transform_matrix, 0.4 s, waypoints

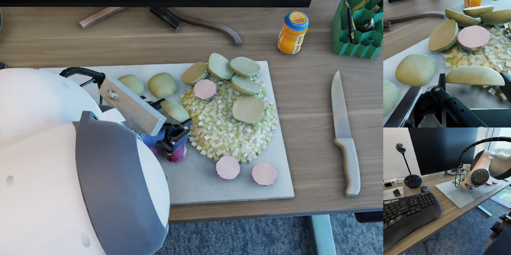R 709 -35 41, 67 -62 -40, -68 -73 0, 70. Camera 152 -2 861, 54 -7 -84, -3 -100 6
matrix: 0.297 -0.678 0.672 0.709 -0.272 -0.735 -0.621 -0.035 0.915 0.002 -0.403 0.041; gripper: 0.070

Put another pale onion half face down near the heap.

matrix: 0.293 -0.639 0.711 0.728 -0.238 -0.769 -0.593 -0.016 0.926 0.004 -0.378 0.037; gripper: 0.030
